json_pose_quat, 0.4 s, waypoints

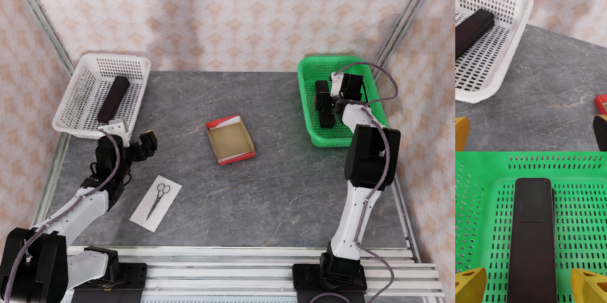R 586 -377 68, 71 2 -70, 2 -100 -1, 59. L 374 257 156, 90 -6 -43, 7 -96 28, 93. Camera -140 -20 981, 49 0 -87, 1 -100 0
{"right": {"position": [0.586, -0.377, 0.068], "rotation": [0.008, -0.922, -0.009, -0.387], "gripper": 0.059}, "left": {"position": [0.374, 0.257, 0.156], "rotation": [0.100, 0.840, 0.103, 0.523], "gripper": 0.093}}

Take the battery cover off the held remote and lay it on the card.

{"right": {"position": [0.589, -0.381, 0.047], "rotation": [0.004, -0.917, -0.006, -0.399], "gripper": 0.060}, "left": {"rotation": [0.096, 0.840, 0.105, 0.524], "gripper": 0.092}}
